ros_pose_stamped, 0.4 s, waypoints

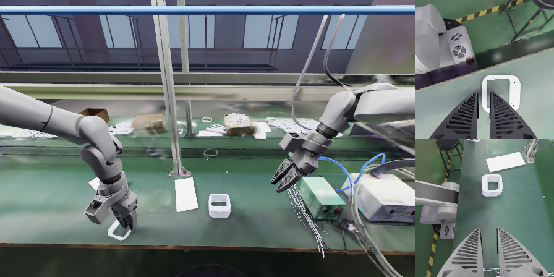R 336 -238 161, 0 41 -91, 100 0 0, 33. L 262 315 28, 0 1 -100, 32 95 1, 24. Base. Camera -117 24 627, 86 0 -50, 0 -100 0
right_pose: {position: {x: 0.3357, y: -0.2384, z: 0.1610}, orientation: {x: -0.691, y: -0.692, z: -0.146, w: 0.149}}
right_gripper: {position: 0.0329}
left_pose: {position: {x: 0.2617, y: 0.3148, z: 0.0283}, orientation: {x: -0.162, y: -0.987, z: -0.003, w: 0.002}}
left_gripper: {position: 0.0243}
base: {forward: 0.0000, left: 0.0000, turn_left: 0.000}

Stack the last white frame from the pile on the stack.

right_pose: {position: {x: 0.3356, y: -0.2385, z: 0.1609}, orientation: {x: -0.691, y: -0.692, z: -0.145, w: 0.149}}
right_gripper: {position: 0.0330}
left_pose: {position: {x: 0.2578, y: 0.3163, z: 0.0150}, orientation: {x: -0.166, y: -0.986, z: 0.002, w: 0.004}}
left_gripper: {position: 0.0250}
